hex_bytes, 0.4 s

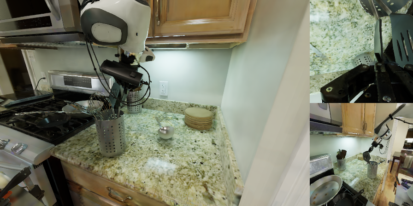R -130 138 555, -25 83 51, -93 -34 11, 4. Camera 404, 1 33 94, 100 -2 0

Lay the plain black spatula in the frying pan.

56C8FD5A2800800800FFF
